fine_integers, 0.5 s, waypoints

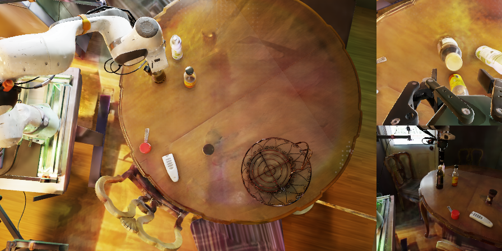R 508 277 240, -3 1 -100, 35 94 0, 73. Camera 676 -109 1444, -1 12 -99, 100 9 0
50804,27698,24006,-5468,-30624,-12,7301

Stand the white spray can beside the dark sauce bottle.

57252,34717,24193,-9283,-28111,-902,8383
